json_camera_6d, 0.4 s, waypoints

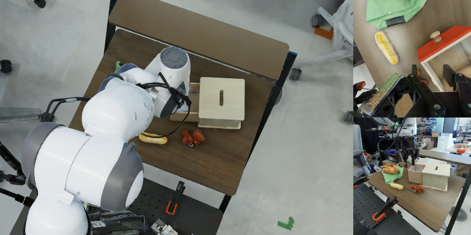R -12 -37 1357, -2 33 94, 60 -75 28, 50. Camera 1412, 0 -31 -95
{"arm": {"position": [-0.012, -0.037, 1.357], "rotation": [-0.800, -0.573, 0.181, 0.600, -0.751, 0.276], "gripper": 0.050}}

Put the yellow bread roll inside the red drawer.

{"arm": {"position": [-0.069, 0.026, 1.336], "rotation": [-0.970, -0.235, 0.068, 0.245, -0.922, 0.300], "gripper": 0.050}}
